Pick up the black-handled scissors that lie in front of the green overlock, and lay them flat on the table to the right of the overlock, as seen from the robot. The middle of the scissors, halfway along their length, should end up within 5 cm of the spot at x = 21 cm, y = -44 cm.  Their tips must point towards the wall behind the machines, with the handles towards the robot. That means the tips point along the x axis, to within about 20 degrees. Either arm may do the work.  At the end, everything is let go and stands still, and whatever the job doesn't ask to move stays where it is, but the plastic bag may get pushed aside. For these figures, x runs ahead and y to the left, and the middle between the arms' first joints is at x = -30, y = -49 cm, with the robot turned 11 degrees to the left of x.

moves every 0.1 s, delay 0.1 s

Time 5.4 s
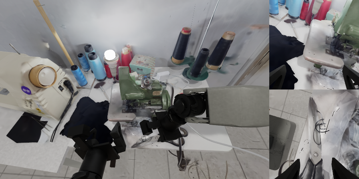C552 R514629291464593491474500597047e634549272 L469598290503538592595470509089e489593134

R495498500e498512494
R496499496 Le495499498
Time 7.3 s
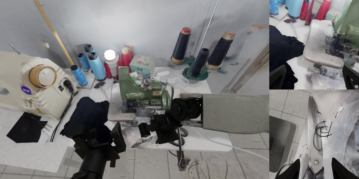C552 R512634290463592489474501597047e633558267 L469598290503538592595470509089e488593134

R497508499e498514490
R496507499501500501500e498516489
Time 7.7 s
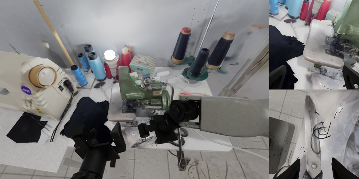C552 R511637290463592490475500597047e632563264 L469598290503538592595470509089e488593134

R499508500
R499506501
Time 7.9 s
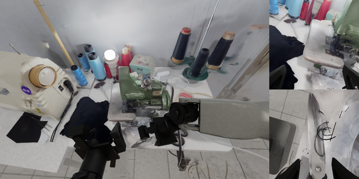C552 R511638290463592490475501597047e632563264 L469598290503538592595470509089e488593134

R499506501e499509493
R499507500e499511491
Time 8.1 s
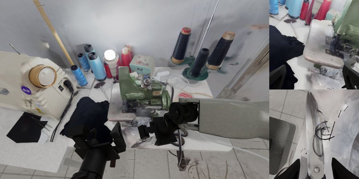C552 R512639291463593491475499597047e632565263 L469598290503538592595470509089e488593134

R499509497
R498507498
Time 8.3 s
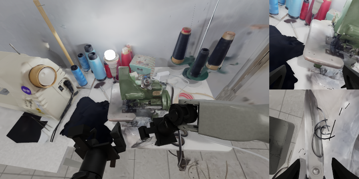C552 R511640290463592491475500597047e631566262 L469598290503538592595470509089e488593134

R500500500
R500500500
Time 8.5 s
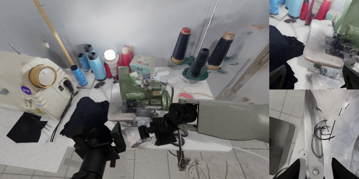C552 R511640290463592490475501597047e631566262 L469598290503538592595470509089e488593134

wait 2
R500501500500500500491
R500502500500500500491
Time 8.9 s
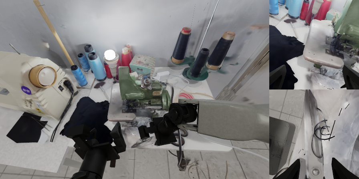C552 R511640290463592490475501597043e631566262 L469598290503538592595470509089e488593134

R499502501500500500460
R500501501501500500463
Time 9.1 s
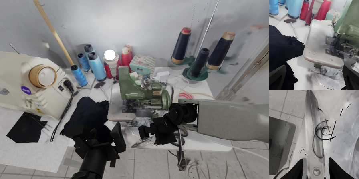C552 R511640290463592489475501597026e631566262 L469598290503538592595470509089e488593134

R500502502501500500475
R500502502501500500475
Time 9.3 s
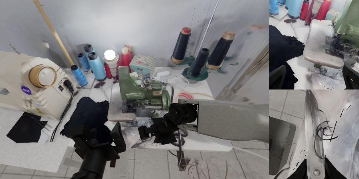C552 R511640290463592489475501597026e631566262 L469598290503538592595470509089e488593134

R500501502501500500475
R501501502
R501502502
R500501502
hold
R500501502
R501501502
hold
R501501502
R500499502501504500490
R500498501501508500490
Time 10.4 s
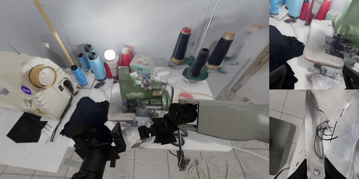C552 R511640290462592491476500597026e631567261 L469598290503538592595470509089e488593134

R500499499499514500490
R501500496498518500490
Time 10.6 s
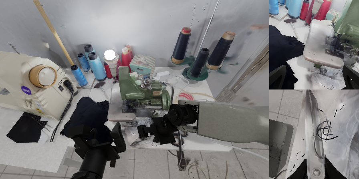C552 R511640291462592495484499599026e631570259 L469598290503538592595470509089e488593134

R501500495498520500490
R501500492497519500490
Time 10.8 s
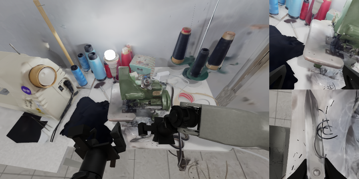C552 R511640291461592502500498600026e632572256 L469598290503538592595470509089e488593134

R501496495498516500490
R502492499499516499490e504470525
